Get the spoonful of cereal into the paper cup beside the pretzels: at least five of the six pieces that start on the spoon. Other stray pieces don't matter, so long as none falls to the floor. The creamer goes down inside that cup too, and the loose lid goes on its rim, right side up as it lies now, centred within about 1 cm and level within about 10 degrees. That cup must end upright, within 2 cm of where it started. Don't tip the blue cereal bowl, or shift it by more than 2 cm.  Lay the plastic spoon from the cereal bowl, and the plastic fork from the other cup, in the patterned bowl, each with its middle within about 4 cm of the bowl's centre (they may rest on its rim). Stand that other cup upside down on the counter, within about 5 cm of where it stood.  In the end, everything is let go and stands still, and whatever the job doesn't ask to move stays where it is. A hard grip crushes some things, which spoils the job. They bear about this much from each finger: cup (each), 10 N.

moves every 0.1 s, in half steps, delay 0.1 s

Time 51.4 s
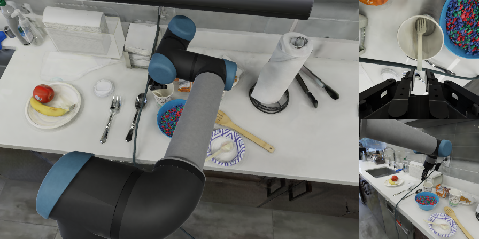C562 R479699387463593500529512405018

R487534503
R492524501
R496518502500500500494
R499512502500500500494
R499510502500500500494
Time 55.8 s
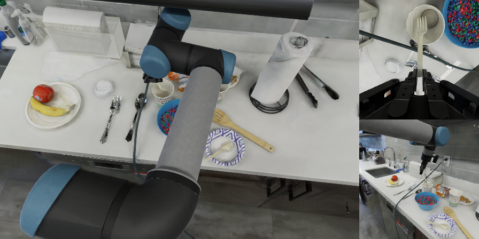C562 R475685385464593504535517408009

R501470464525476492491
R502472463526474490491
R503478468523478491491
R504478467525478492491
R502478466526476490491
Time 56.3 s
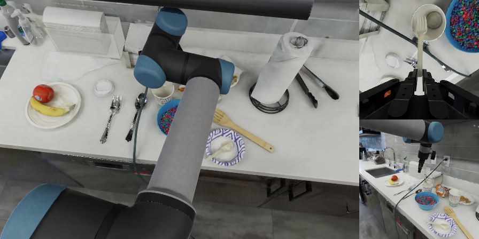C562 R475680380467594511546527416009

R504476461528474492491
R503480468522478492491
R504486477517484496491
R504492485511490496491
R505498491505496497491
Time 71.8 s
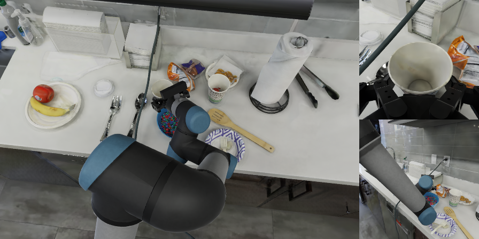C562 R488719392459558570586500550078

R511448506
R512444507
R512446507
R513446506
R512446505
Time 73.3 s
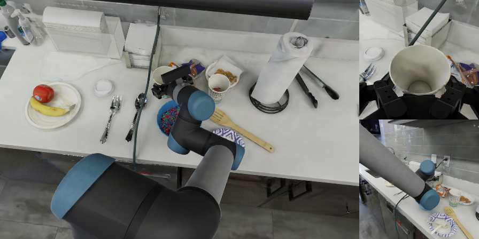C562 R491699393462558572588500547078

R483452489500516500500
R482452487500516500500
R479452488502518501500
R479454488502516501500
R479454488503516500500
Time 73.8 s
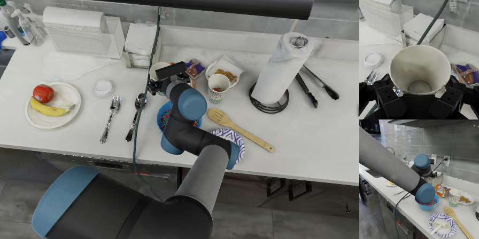C562 R489692392468558575592501539078

R480454486501516498500
R479454485501518498500
R480454486501518498500
R479454485500518500500
R479454485500518500500
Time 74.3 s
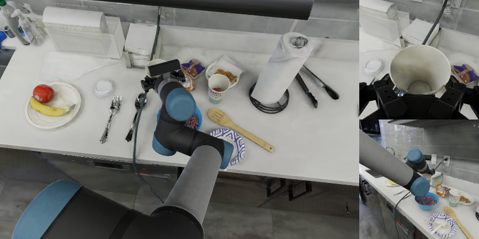C562 R486686391475558578595500531078

R479454485500518500500
R480456486500516500500
R480456486502518501500
R479456485503518500500
R479454485503518500500
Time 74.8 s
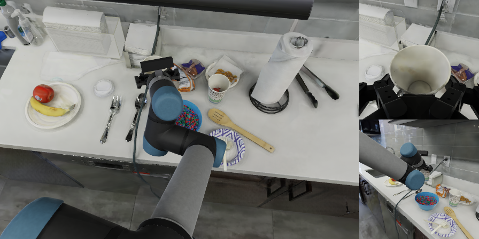C562 R483680389482558579598500522078

R479456485501516498500
R483466489500512500500
R488476493500508500500
R494484495
R497488497
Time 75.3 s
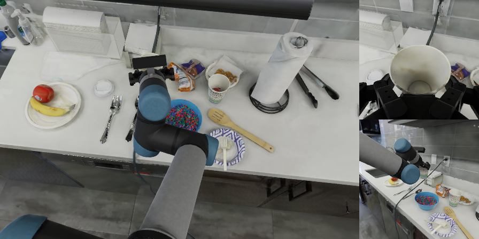C562 R480675387488558581599500515078

R498490499
R498492499
R498494499
R498494499
hold
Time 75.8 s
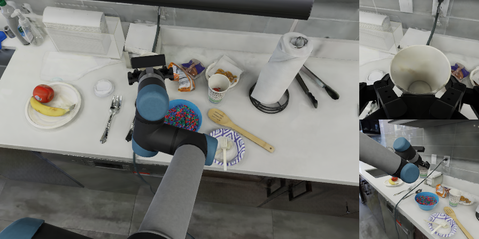C562 R480674387488558581599500514078

hold
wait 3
R481512497
R432540488497500500500
R361578468
R285618436493500499500
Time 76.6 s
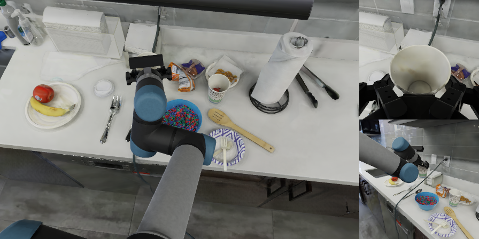C562 R477674386488557581599500514078

R310606441
R271624406
R330596424
R297610384
R282616350500500500500
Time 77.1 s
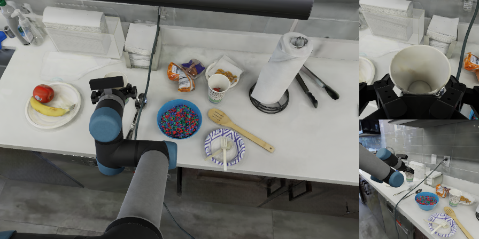C562 R447689377489559580599500514078

R323596369
R325594347503500500500
R351582348
R380566366504500501500
R418548401
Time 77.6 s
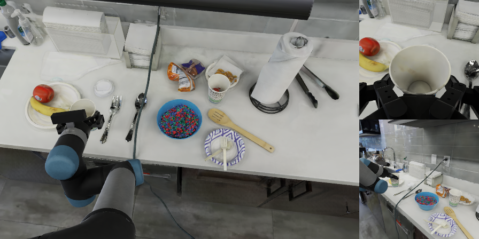C562 R420702357488558581599500514078

R451532436
R475522464
R490516481
R495512491
R499510494
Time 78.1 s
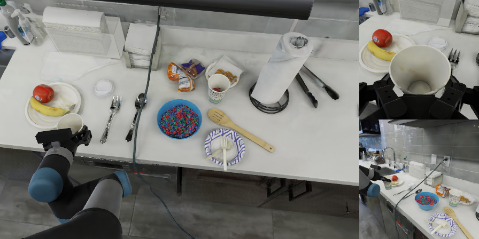C562 R412706347488557582599500514078

R501506498
R502504501
hold
R502500504
R502498504
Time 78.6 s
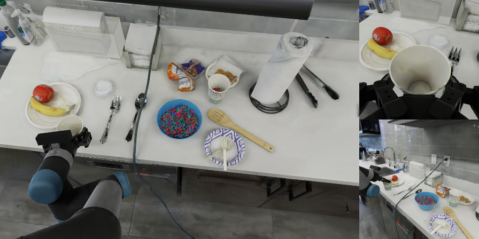C562 R411708346488557581599500514078

R502498504
R502498504
R500496503
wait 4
R501510498
R500522497
R500534497
R501542496
R501548496
R501550496
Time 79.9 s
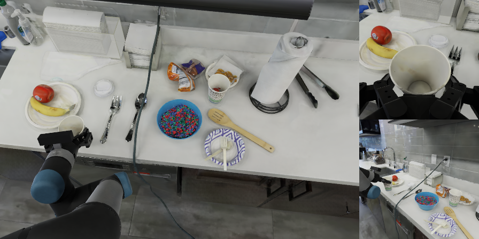C562 R411710347488557581599500514078

R501550496
R501550496
R502542494
R501538496506500499500
R501536496512500502500
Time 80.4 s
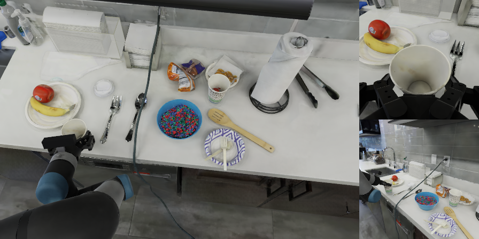C562 R411716347488557582599500514078

R500534497517500501500
R500534497519500503500
R501528496517500501500
R500526497522500502500
R500524497526500503500
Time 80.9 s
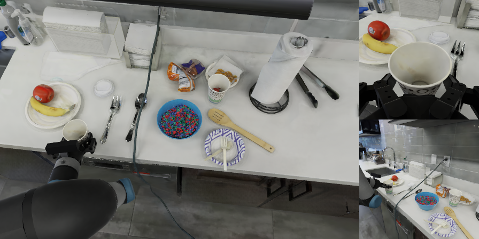C562 R412720347488549586599500514078

R500522497529500503500
R500520497527500505500
R498518499530500504500
R498516499530500504500
R497516500530500504500
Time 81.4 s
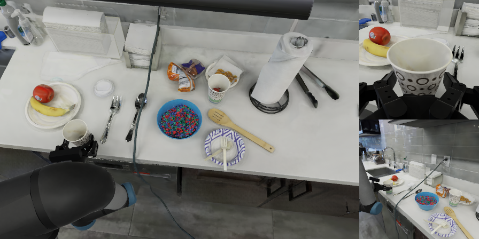C562 R412723347487536592599500514078

R498514499530500504500
R498514499530500504500
R498512499530500504500
R497510500533500504500
R497510500530500504500
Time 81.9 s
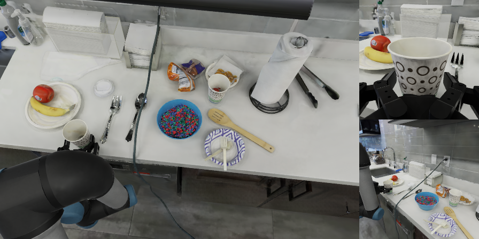C562 R412724348486521597599500514078

R497510500530500504500
R500510500530500504500
R500510500530500504500
R500508500530500504500
R500508500530500504500
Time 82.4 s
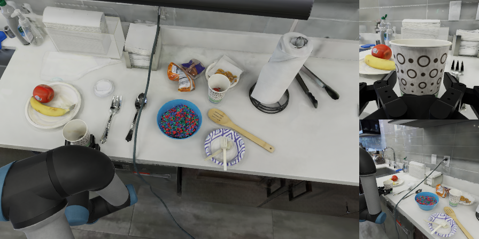C562 R411725349486504599599500514078

R500508500530500504500
R500510500533500504500
R500510500530500504500
R500510500523500504500
R501508498514500502500
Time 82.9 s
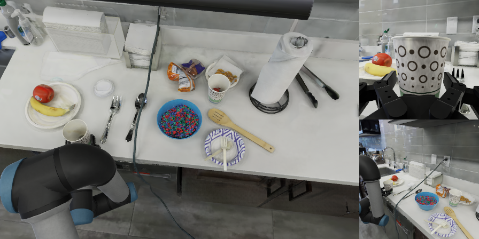C562 R411725349486488598599500514078

R501506498507500501500
R501506498
R500506497
R500506497
R500504497
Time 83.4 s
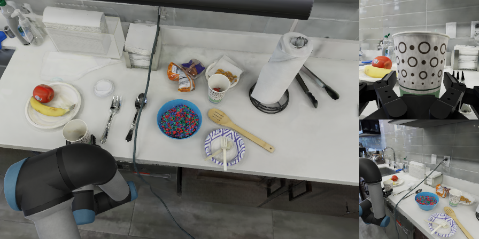C562 R411726349486483598599500514078

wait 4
R499502502
R499502504
R499502504
R499502504
R499500504500500500490
R500500503502500501490
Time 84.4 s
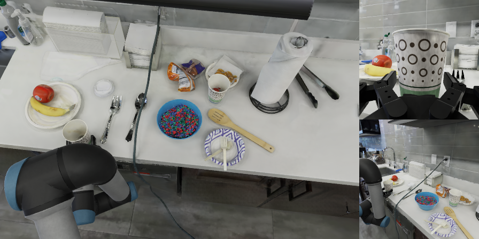C562 R411727349486483598599500514078

R500500503502500501490
hold
R500500500500500500494
hold
hold
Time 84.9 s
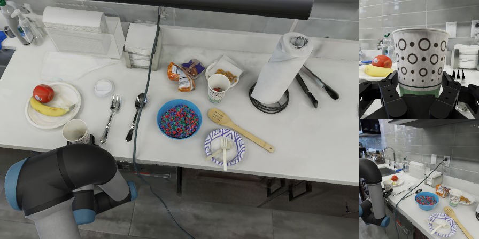C562 R411727349486483598599500514068

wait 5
R502488501
R502476501
R502464501
R502458501499500502500
R506452499494502511500
R508450499490502518500
R511450499485502524500
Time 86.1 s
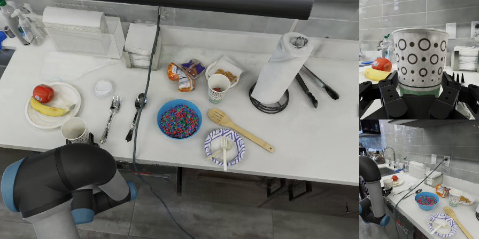C562 R411723350486484598599501514068

R507460498488502521500
R511460496481502529500
R514462496478502536500
R517460496473502542500
R519458495469502550500
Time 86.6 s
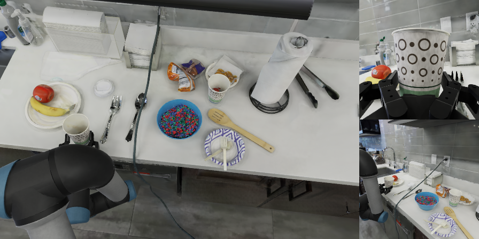C562 R413717349489491599598516512068

R521456494468504551500
R524456494467504553500
R525456495465504554500
R525456495464504553500
R525456495464504553500
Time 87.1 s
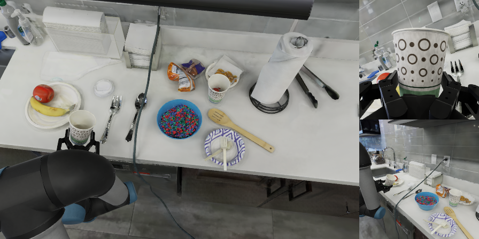C562 R416711349491506599590542506068

R524456494464504553500
R524456494465504554500
R524456494465504554500
R524456494465504554500
R524456494465504554500
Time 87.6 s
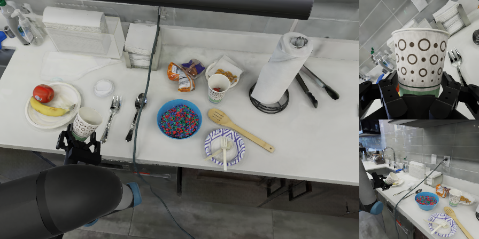C562 R420705348489522597575566494068

R524456494464504553500
R522458492464504553500
R522458492464504553500
R522458492465504554500
R522456492465504554500
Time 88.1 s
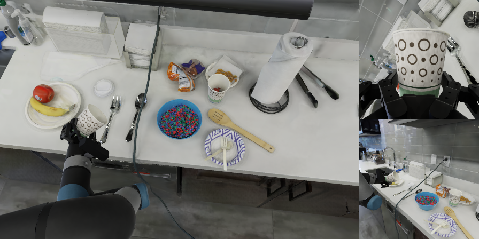C562 R423700347482536592554581479068

R522456492465504554500
R522456492465504554500
R522456492464504553500
R522456492464504553500
R522456492464504553500
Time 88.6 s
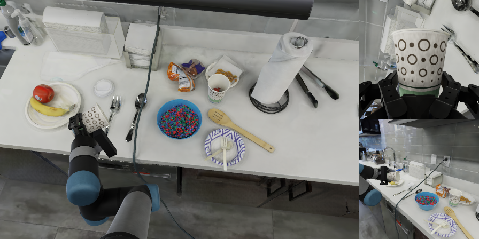C562 R426694347472546584530587462068

R522454492464504553500
R522454492465504554500
R517462496474502541500
R511470496483502530500
R506480499492502516500
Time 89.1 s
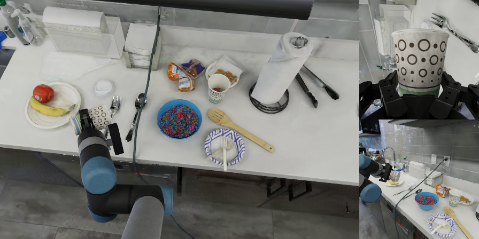C562 R429688345461552576506584445068

R503486500495500509500
R502490501
R500492503
R500492503
R500494503
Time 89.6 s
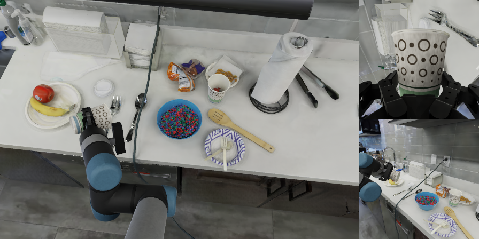C562 R430687345458553574501582442068

hold
hold
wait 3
R502502507499502502500
R513500529492504509500
R527500561483510520500
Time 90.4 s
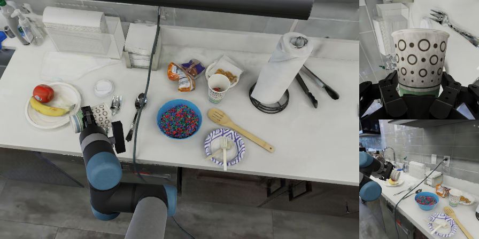C562 R430686346458552574501582443068

R548496599469516534500
R572492635458522548500
R600486664448528563500
R629478683440534575500
R656470691435538584500
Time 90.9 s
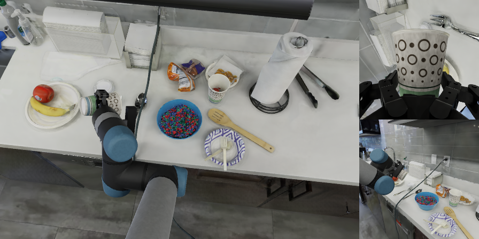C562 R438685361454555569481570431068

R678462689432542589500
R644470643447534570500
R656464632448534572500
R663460620450534573500
R674454616450536573500
